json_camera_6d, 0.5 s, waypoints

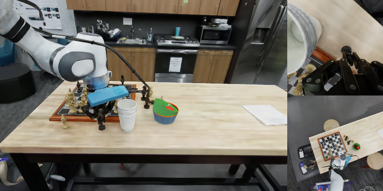R -178 104 661, -3 87 50, -82 27 -51, 21. Camera 467, 3 -87 -49
{"arm": {"position": [-0.178, 0.104, 0.661], "rotation": [0.579, 0.422, -0.698, -0.815, 0.266, -0.515], "gripper": 0.021}}

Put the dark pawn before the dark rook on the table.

{"arm": {"position": [-0.179, 0.104, 0.662], "rotation": [0.580, 0.423, -0.696, -0.814, 0.267, -0.516], "gripper": 0.040}}
